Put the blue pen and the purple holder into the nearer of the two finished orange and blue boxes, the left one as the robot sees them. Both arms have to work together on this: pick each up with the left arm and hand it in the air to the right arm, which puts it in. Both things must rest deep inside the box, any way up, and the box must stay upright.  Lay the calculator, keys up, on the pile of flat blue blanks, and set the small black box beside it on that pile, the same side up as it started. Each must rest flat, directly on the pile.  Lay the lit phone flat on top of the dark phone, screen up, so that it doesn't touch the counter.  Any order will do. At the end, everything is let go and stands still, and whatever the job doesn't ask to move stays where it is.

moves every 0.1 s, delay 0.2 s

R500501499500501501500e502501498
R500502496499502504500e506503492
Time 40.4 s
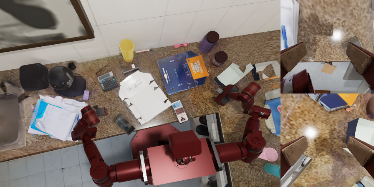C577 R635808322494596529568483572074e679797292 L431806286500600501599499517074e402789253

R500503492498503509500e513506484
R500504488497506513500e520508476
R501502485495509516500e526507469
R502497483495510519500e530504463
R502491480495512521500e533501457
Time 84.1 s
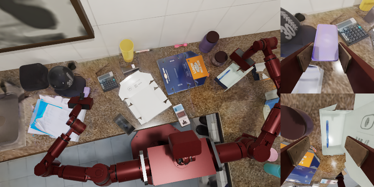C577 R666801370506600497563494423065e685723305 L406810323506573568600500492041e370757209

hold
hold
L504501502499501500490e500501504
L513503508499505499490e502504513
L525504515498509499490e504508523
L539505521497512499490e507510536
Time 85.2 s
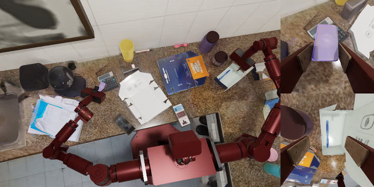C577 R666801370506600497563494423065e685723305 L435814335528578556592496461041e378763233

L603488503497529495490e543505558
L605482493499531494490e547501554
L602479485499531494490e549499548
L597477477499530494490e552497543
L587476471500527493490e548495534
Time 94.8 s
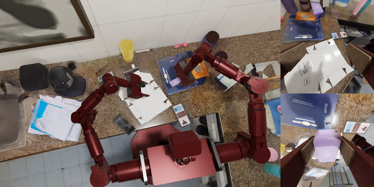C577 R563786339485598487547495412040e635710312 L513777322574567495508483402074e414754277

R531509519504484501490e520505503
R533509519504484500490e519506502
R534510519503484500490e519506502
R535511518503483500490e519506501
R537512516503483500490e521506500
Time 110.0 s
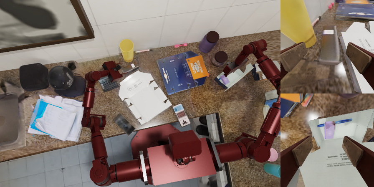C577 R658805358509599486586499550055e682719306 L472819374570558541548503412074e421779273

L503506501
L504507502
L504506502
L504505502
L503506502
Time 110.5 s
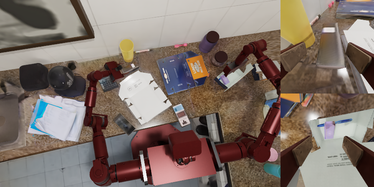C577 R658805358509599486586499550055e682719306 L474823375571558541548504412074e423780274

L503506502
L503505502500500499500
L503503502
L502503501
L502503501
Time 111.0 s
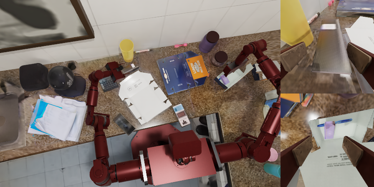C577 R658805358509599486586499550055e682719306 L476826376571557541548503412074e426780275

L502503501
L502503501
L502503501
L501502501
L501502501501500499500
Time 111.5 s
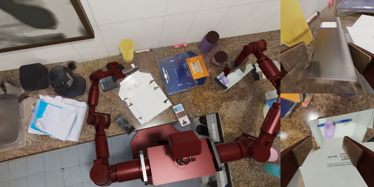C577 R658805358509599486586499550055e682719306 L477828376571557541548503412074e428780276

L502502500
L502502500
L501502501
L501502501
L501502500
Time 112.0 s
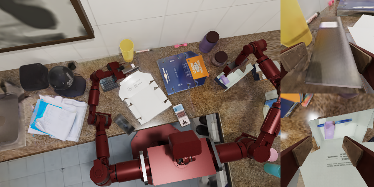C577 R658805358509599486586499550055e682719306 L477829377572556541548504412074e429780276

L501501501
L501502501
L502502501
L502502500
L501501500
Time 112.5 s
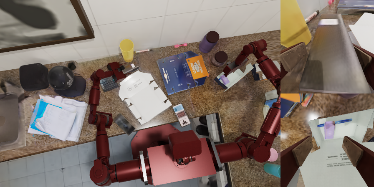C577 R658805358509599486586499550055e682719306 L478830377572556541548504412074e430780277

L500501500500500500460
L500500500500500500460
L500500500500500500460
L500500500500500500460
L500500500500500500460
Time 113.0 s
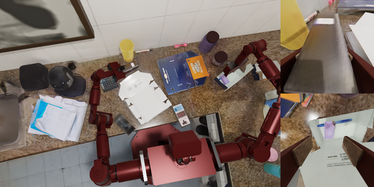C577 R658805358509599486586499550055e682719306 L478830378572556542548504412043e431779277

L500500500500500500460
L500500500500500500460
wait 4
L500492500
L500485500
L501478497
L501473494
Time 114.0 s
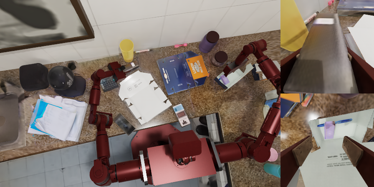C577 R658805358509599486586499550055e682719306 L479828377572556541548503412042e430780276

L501473490
L501472487
L501473484
L502473482
L501485490
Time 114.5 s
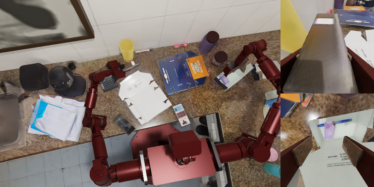C577 R658805358509599486586499550055e682719306 L480812373572555542548504412042e421780272

L499498498
hold
hold
hold
hold
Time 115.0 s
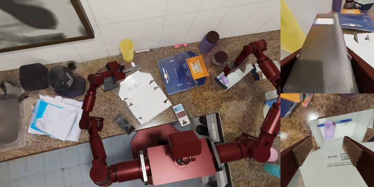C577 R658805358509599486586499550055e682719306 L480807369572556542548504412042e417781270

L501501501e501500501
L506502502499499501490e503499502
L513505504497498502490e507498505
L519508506497497503490e511497507
L525508507497495503490e513497508
L530509507496495504490e516495510
L534510507496495504490e520494512
L539509507498494504490e522494511
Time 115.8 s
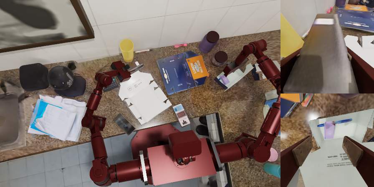C577 R658805358509599486586499550055e682719306 L489812372566561543554501416042e422779273

L544507506499494504490e524493512
L548505505500495503490e528491512
L551503503501495503490e529491511
L554501500502496502490e531490510
L557499497503497501490e531490509
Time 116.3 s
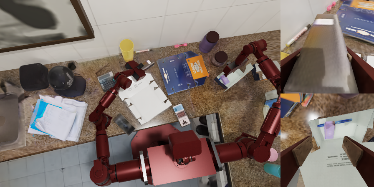C577 R658805358509599486586499550055e682719306 L512816375557567548564501423042e435776279

L558498493503498500490e532490508
L560498489504499499490e531490506
L560497486504500498490e531490504
L558498482504502498490e530491503
L555498479504503498490e528492502
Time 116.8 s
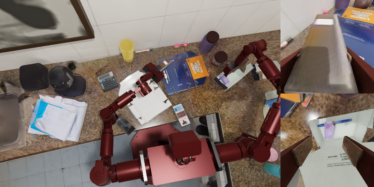C577 R658805358509599486586499550055e682719306 L543815372554564555568504427041e451770283

L551499476503504497490e525493500
L546500475502504497490e523493500
L540501477502504498490e521494499
L534502479501504498490e518495499
L527503481501503499490e514496499
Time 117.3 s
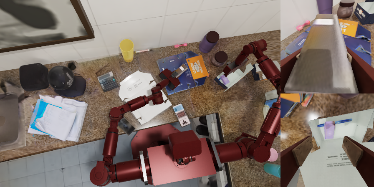C577 R658805358509599486586499550055e682719306 L571814360561558555565504424042e465766284

L518502486501502499490e510497499
L510500492e505499499
L504500497e502500500
hold
hold
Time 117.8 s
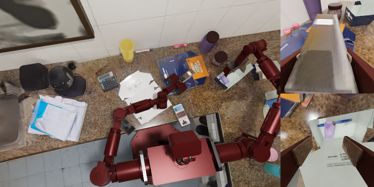C577 R658805358509599486586499550055e682719306 L582815352564556553561504421042e471765283

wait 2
L500504500
L500508500500501500490
L500509500
L500509500
L500509500
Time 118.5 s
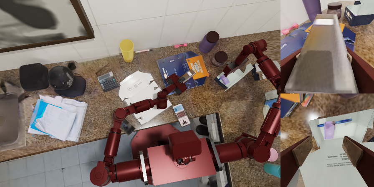C577 R658805358509599486586499550055e682719306 L582817352565555552561504421042e471766283

L500509499
L500509499
L500509500e503500500
L500505500500500501525e502497501
L500501500500501501525
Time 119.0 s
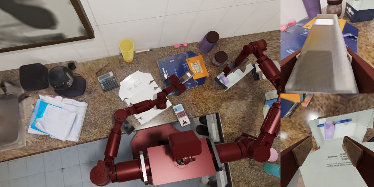C577 R658805358509599486586499550055e682719306 L582822352565556552561504421042e472768282

L500500500500500500516
hold
hold
hold
L500487500
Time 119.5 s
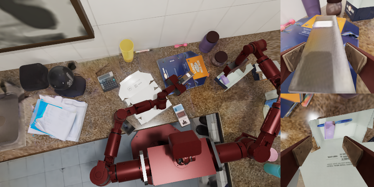C577 R658805358509599486586499550055e682719306 L582822352565556552560505420067e472767282

L500475500
L496470499
L493469495
L488468493
L485468492
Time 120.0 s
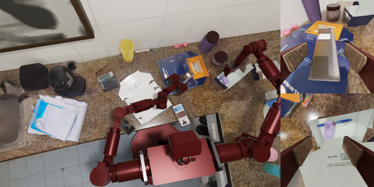C577 R658805358509599486586499550055e682719306 L582812351565556552560505420067e470762284

L491482495
L497495500
hold
hold
L494499502500499501500e496496501
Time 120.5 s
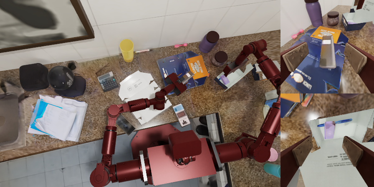C577 R658805358509599486586499550055e682719306 L578802348565555552560505420067e462755286

L476494506501495504500e486488503
L455485511504490507500e475479504
L439474513507485507500e466471503
L429463514509482506500e462465501
L427454513512482504500e461464497
L435450507513484501500e465466495
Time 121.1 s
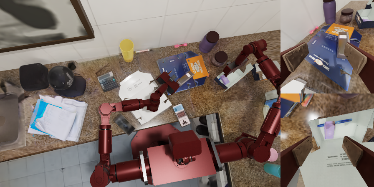C577 R658805358509599486586499550055e682719306 L556794353549557566573514433067e452746287

L448455503511487500500e472473494
L468470503507492499500e483484495
L488488501503497499500e493494498
L498497500
hold
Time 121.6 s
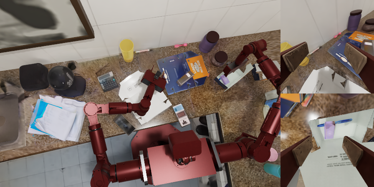C577 R658805358509599486586499550055e682719306 L530775356531544584586525455067e437733285

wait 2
L481511503497494497500e491508499
L434541507489479491500e468529495
L381578501480463486500e445553484
L349604478476453485500e432566470
L407566479485471493500e459540478
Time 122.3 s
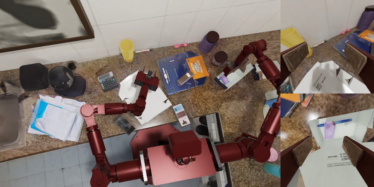C577 R658805358509599486586499550055e682719306 L510786358516551584596512474067e428740283

L412562464487472496500e464536472
L391574444485464495500e455542460
L416559449487473499500e466531466
L468522478495490500500e488512486
L495504495
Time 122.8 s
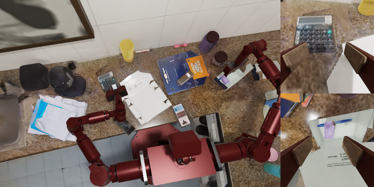C577 R658805358509599486586499550055e682719306 L451827339475575562593500538067e404763269

hold
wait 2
L499500501
L499501502
L500502502
L500502501
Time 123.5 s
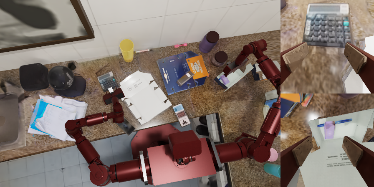C577 R658805358509599486586499550055e682719306 L447830335473576558591500542067e401766265

L499502501
L499502501e499509496
L499502501500501500500e499510495
L499503501
L499502502
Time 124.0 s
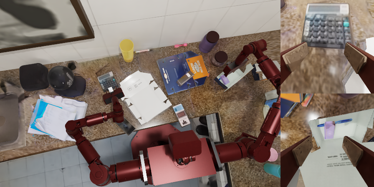C577 R658805358509599486586499550055e682719306 L446830336473576559591500542067e401768265

L500502502
L500502501
L499501501500501500500
L499501500e499507496
L500502500e501509496
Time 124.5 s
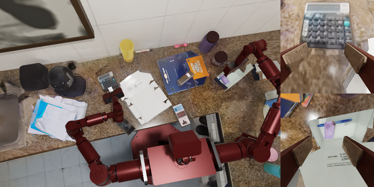C577 R658805358509599486586499550055e682719306 L446831337474576559591500541067e401769264

L500503500
L499503500
L500503500
L500503500
L500502500
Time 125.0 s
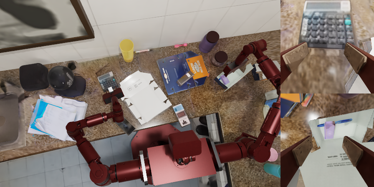C577 R658805358509599486586499550055e682719306 L446832337474576559591500541067e401771263

L500502500
L500502500
L500503500e501508497
L500503500e501509497
L500503500
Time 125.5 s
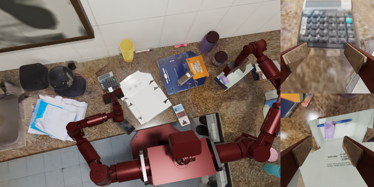C577 R658805358509599486586499550055e682719306 L446834337474576559591500541067e401772263

L500502500
L500502500
L500503500
L500503500
L500503500
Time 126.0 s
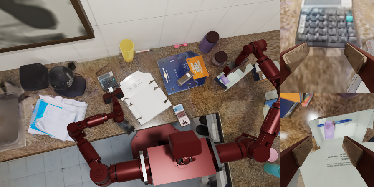C577 R658805358509599486586499550055e682719306 L446834337474576560591500541067e401774262

L500500500
L500500500
hold
L500500499
L500499499
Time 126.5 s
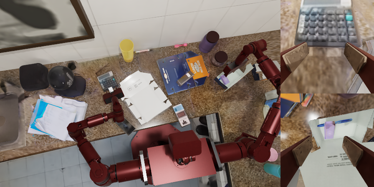C577 R658805358509599486586499550055e682719306 L446835337474576560592500540067e401774262

hold
L500499500
L500497500
L498498503
L497500507
L495500510
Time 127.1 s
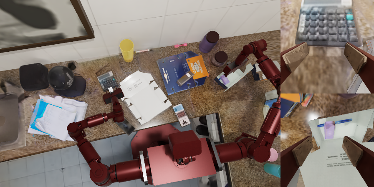C577 R658805358509599486586499550055e682719306 L446835337474576559591500540067e401774262

L494500512
L494500513500499500500
L496500510
L496500510
L494500512500501500500
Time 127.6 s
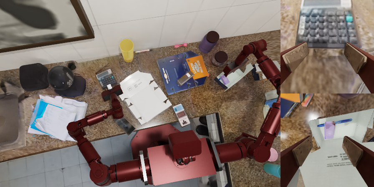C577 R658805358509599486586499550055e682719306 L443834343473576559591500541067e401773263

L494500512500502500500
L495500509
L494500509500502500500
L493501511500503500500
L493500512500503500500
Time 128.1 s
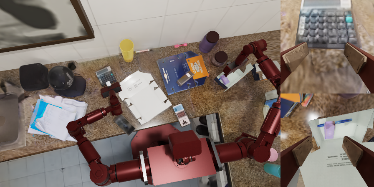C577 R658805358509599486586499550055e682719306 L441834349475576560592500539067e401771264

L494500510500503500500
L494500510500504500500
L493500511500505500500
L492500510500504499500
L493500510500504499500
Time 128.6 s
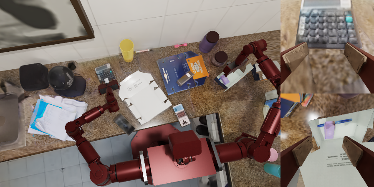C577 R658805358509599486586499550055e682719306 L438834355479576562595500532067e400769263

L494500509500504500500
L495500509
L496501508500502500500
L497500507
L497500506500502500500
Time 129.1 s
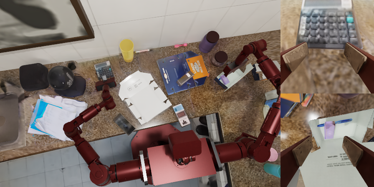C577 R658805358509599486586499550055e682719306 L435834360484576563597500526067e398768262

L497500506
L497500504500501500500
L499500504
L499500504500502500500
L498500504
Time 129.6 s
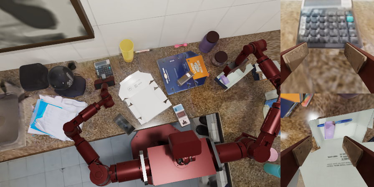C577 R658805358509599486586499550055e682719306 L433834363485576563597500523067e398767263

L498500504
L498500503
L499500503
L499500503500501500500
L499500502
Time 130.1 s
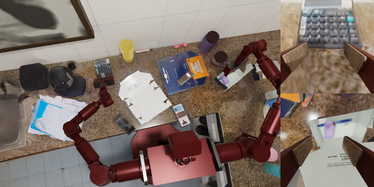C577 R658805358509599486586499550055e682719306 L432834365486576563598500521067e398766263

L499500502
L499500502
L499501502
L499501502500501500500
L499500502
